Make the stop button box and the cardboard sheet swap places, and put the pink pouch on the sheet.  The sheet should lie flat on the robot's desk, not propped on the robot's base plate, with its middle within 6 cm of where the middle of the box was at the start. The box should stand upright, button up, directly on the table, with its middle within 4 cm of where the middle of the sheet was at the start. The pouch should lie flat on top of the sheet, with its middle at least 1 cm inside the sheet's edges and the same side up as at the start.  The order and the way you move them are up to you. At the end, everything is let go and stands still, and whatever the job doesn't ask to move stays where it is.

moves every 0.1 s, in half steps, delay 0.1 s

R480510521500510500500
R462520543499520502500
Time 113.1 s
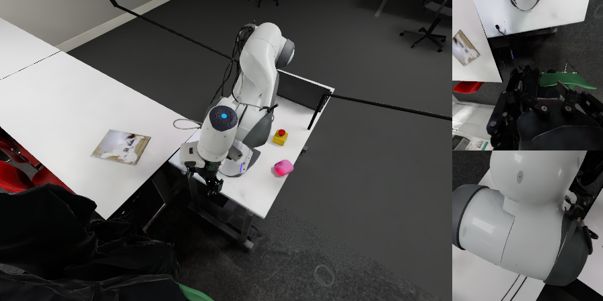C555 R477681337474597498573518434088e540614449

R444528562497530501500
R445524560498528503500
R443522564495528504500
R441524567494530506500
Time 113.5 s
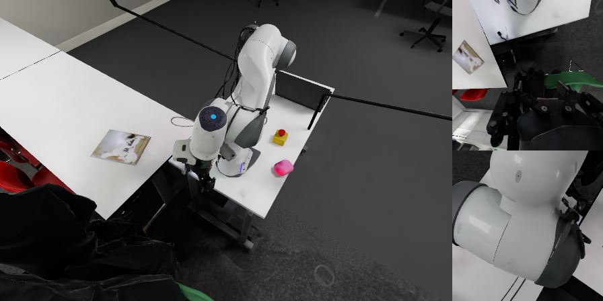C555 R471685343476597501566517427088e542615448

R435526573493534508500
R445522560493528508500
R444524562495528509500
R440526564495530509500
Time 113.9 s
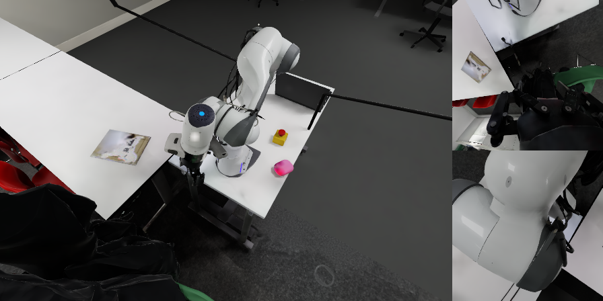C555 R464689352475597504554517418088e546618448

R433528572495534509500
R445524560494528506500
R444524562494528506500
R442524565494530506500
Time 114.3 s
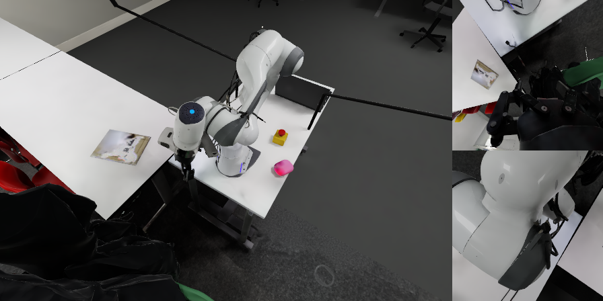C555 R456693361475597507542517411088e550619446

R436528571496534507500
R445524560496528507500
R445526560496528507500
R443526564496530507500
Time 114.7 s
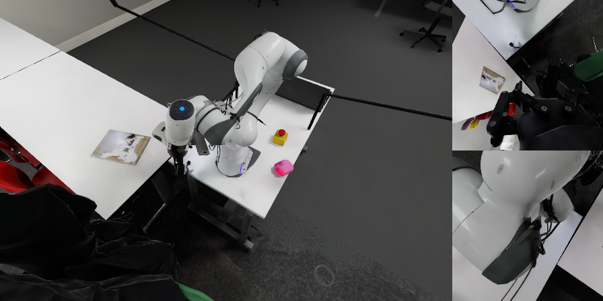C555 R448697369475596509528516405088e553619442

R437530569497534505500
R446526558498528503500
R443528559498530503500
R439530561498532503500
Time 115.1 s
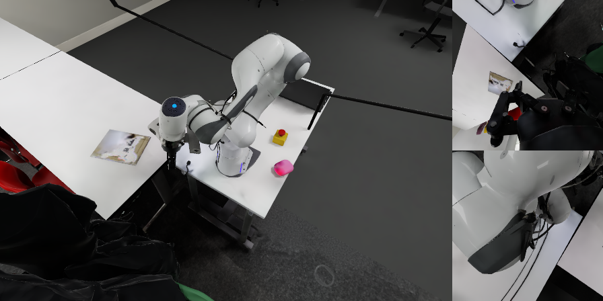C555 R441700378474596511514515402088e555618437

R434534570498534503500
R446530558498528503500
R445530560499528502500
R441530563498530503500e451458457
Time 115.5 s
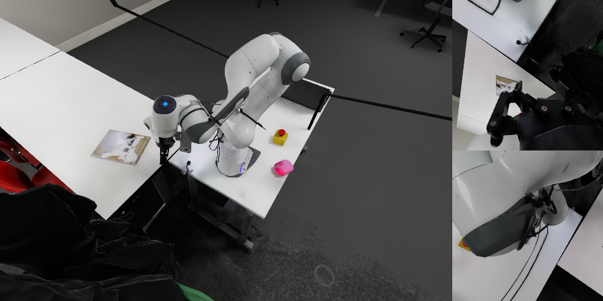C555 R433704387475596513500514401088e553613430

R434532570498534503500e441454455
R444526557499528502500
R441526558499530502500
R435524561499532502500
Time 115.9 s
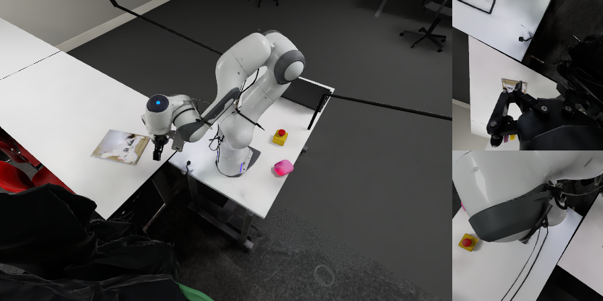C555 R426709395476596515485512402088e547609424

R427526570499534502500
R438522560499528502500
R436526564500528500500
R433526565499530502500
